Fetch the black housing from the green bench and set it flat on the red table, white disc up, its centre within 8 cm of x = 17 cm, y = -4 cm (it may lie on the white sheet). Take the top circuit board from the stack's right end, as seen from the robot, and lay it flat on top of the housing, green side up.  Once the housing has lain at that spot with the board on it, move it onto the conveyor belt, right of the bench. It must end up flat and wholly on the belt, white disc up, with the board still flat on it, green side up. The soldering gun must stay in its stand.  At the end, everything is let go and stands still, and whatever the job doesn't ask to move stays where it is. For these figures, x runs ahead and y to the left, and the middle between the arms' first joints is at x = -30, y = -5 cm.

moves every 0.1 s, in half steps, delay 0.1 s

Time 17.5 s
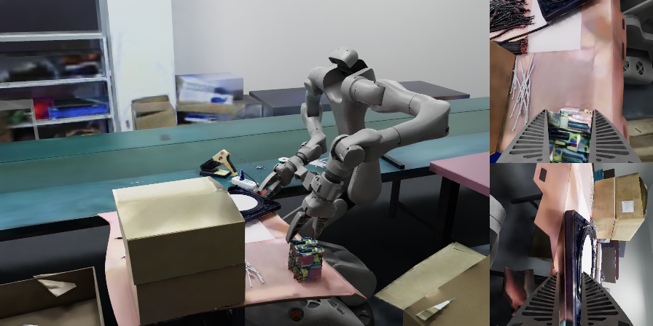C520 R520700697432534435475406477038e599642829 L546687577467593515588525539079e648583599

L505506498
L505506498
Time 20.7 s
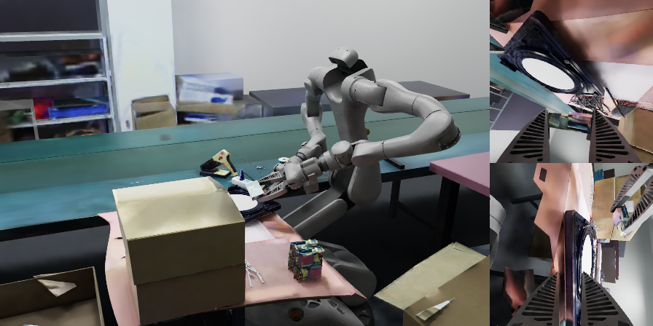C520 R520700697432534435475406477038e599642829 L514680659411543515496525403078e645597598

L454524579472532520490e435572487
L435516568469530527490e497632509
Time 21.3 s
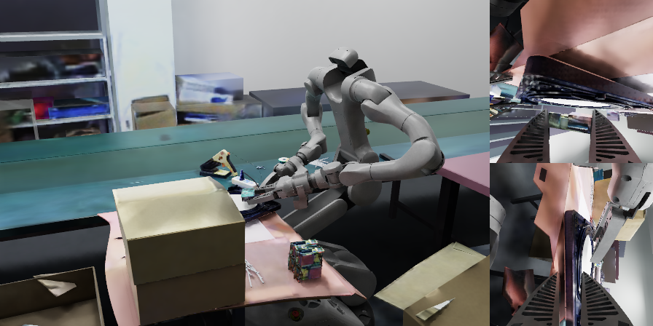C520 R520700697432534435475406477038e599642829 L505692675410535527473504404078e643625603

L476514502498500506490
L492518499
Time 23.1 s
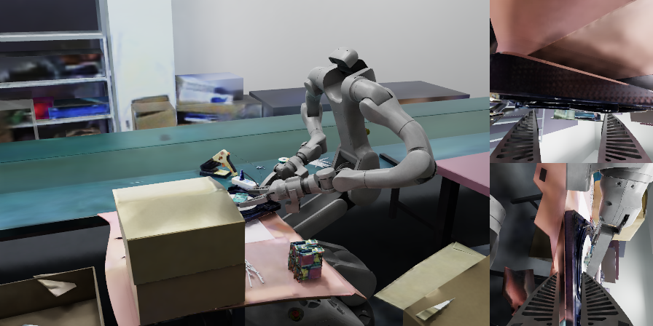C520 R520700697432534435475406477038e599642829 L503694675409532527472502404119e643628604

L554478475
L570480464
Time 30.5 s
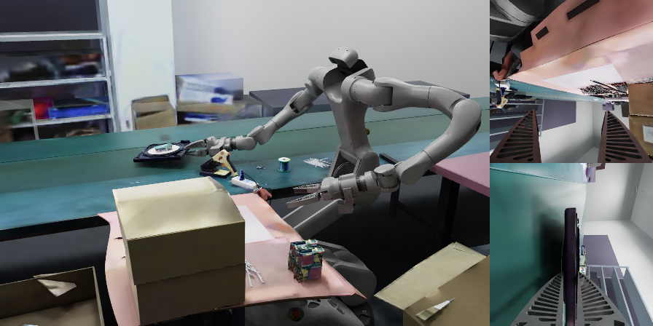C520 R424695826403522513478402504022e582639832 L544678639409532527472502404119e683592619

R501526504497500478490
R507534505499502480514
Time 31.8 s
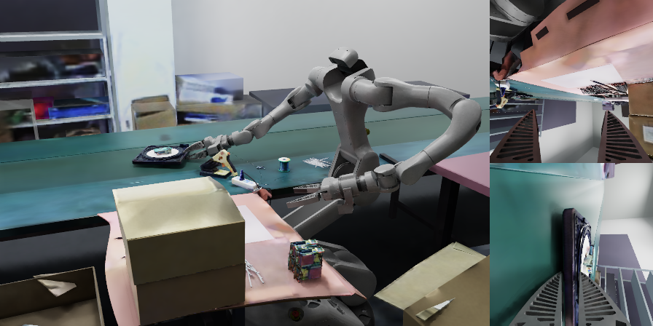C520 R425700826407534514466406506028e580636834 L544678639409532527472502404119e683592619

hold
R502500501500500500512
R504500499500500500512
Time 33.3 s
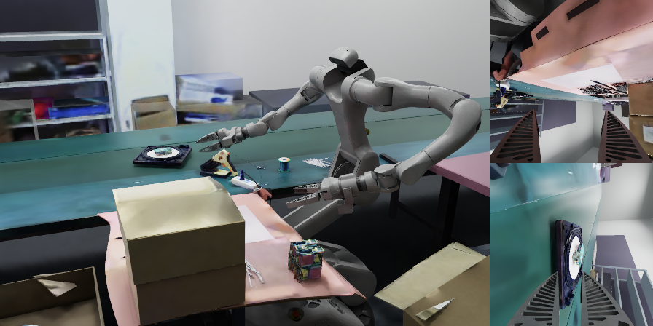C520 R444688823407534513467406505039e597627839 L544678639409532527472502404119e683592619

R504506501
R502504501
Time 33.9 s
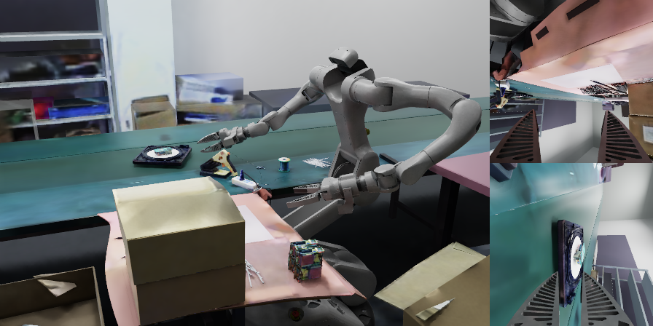C520 R445689823407534513466406505039e597627839 L544678639409532527472502404119e683592619

hold
hold
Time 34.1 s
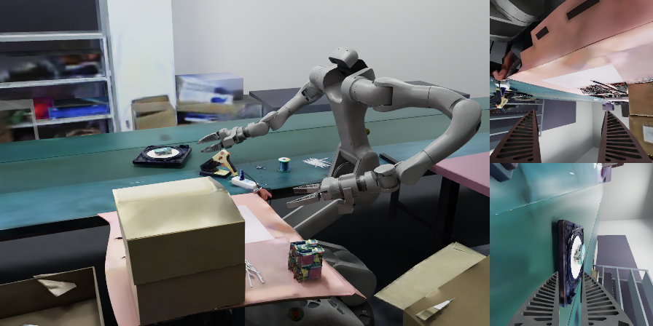C520 R445689823407534513466406505039e597627839 L544678639409532527472502404119e683592619

hold
hold
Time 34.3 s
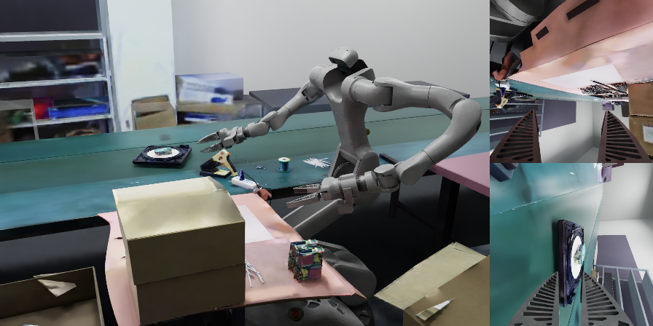C520 R445689823407534513466406505039e597627839 L544678639409532527472502404119e683592619

hold
hold
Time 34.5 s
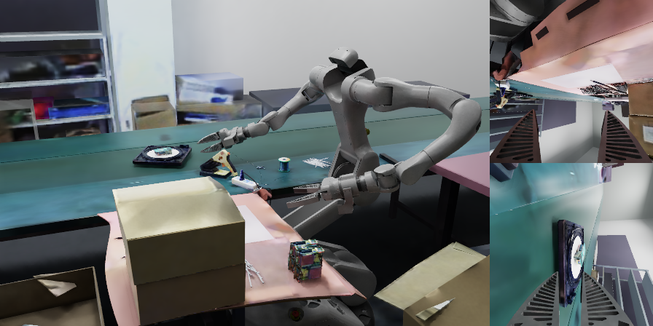C520 R445689823407534513466406505039e597627839 L544678639409532527472502404119e683592619

hold
hold
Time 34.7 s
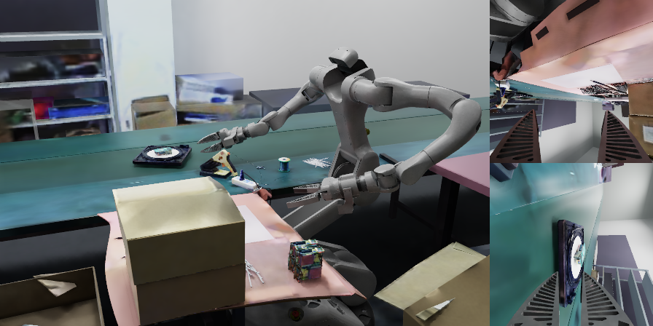C520 R445689823407534513466406505039e597627839 L544678639409532527472502404119e683592619

done
